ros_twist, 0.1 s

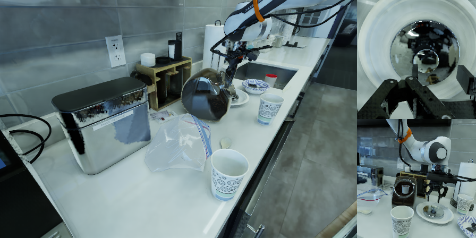R 704 -41 84, 2 4 -100, -58 82 2, 57. Camera 82 568 413, 74 -39 -54, -46 -89 1

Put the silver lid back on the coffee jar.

twist: {linear: {x: -0.004, y: 0.003, z: 0.002}, angular: {x: 0.00, y: 0.00, z: 0.00}}
gripper: {position: 0.058}
